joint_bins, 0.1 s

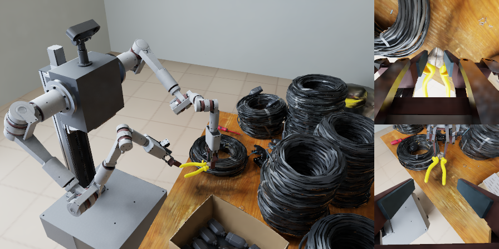R joints 143 -90 -100 -99 45 114 -17, 554 -55 239, 32 59 -74, 86 -52 -4, 77. L joints -147 -104 135 -64 -34 113 -98, 660 89 152, -1 0 -100, 73 -68 -1, 33. Torso joints 515. Base. Camera 1107 -938 1133, -40 72 -56, 87 49 0

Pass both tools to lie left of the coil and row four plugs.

122 134 130 121 135 127 126 253 128 128 128 128 128 128 128 0 128 128 128 128
